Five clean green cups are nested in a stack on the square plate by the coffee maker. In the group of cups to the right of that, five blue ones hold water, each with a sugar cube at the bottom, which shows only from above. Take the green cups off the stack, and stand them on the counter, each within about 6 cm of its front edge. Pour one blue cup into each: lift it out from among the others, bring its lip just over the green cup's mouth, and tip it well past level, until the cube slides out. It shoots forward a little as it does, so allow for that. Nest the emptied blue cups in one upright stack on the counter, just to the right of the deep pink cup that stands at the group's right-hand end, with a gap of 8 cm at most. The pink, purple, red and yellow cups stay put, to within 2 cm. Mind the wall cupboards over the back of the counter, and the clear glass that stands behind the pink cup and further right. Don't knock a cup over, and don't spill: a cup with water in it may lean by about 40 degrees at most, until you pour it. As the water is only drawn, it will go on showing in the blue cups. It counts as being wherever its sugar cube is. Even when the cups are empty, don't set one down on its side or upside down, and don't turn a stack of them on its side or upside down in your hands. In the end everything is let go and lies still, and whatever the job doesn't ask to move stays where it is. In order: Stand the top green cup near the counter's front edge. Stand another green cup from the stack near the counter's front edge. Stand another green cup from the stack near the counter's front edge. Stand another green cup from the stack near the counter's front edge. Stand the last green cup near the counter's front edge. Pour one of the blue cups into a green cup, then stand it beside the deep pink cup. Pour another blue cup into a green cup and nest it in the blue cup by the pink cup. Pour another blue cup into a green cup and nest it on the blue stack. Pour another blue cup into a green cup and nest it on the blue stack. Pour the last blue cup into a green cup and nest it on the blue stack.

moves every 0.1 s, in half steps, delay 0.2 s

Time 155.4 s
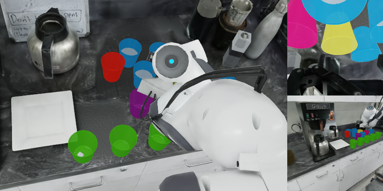C555 R551684402521577560407498536088e543580266

R455504476
R462508478496500498500
R463508480
R474508482
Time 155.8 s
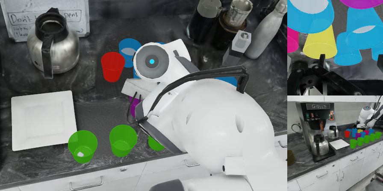C555 R540685401520578560406499533088e540579265

R483514483
R489520486495502496500
R492524486
R493526488
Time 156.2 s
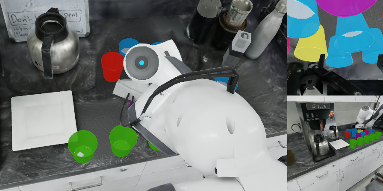C555 R535685400519578560405498532088e538579265

R493528490495500496500
R493526490
R492526493
R494522495
